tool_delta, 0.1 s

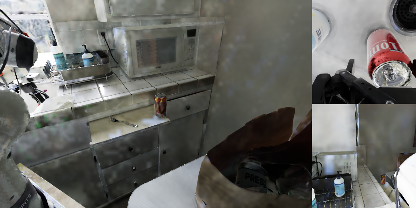R -746 471 857, 16 98 14, -82 5 57, 88. Camera 576, -2 50 87, 100 3 0

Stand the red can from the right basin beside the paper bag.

R498508521499499499501
